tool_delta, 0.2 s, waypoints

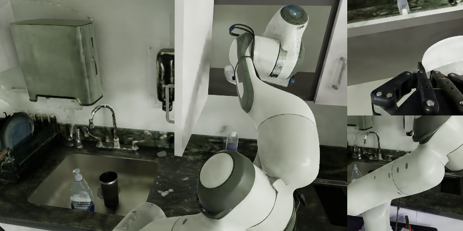R 301 295 938, 0 68 74, -95 -22 21, 9. Camera 835, 0 45 89, 100 0 0

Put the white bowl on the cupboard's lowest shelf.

R460480530507497505491
